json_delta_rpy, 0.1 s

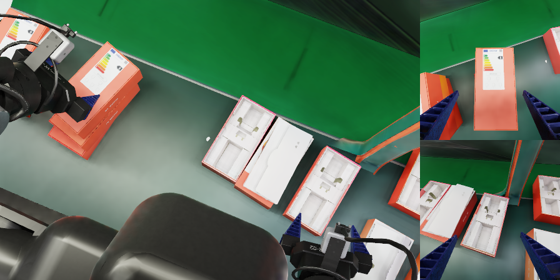R 243 -222 137, 80 12 -59, 16 -99 1, 103. L 308 325 227, 54 -19 -82, -33 -94 0, 103. Camera 123 -25 1175, 18 7 -98, 38 -92 0

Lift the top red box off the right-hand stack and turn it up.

{"left": {"position": {"x": -5.9, "y": -3.3, "z": -16.8}, "rotation": {"roll": -1.3, "pitch": -3.4, "yaw": 0.0}}}
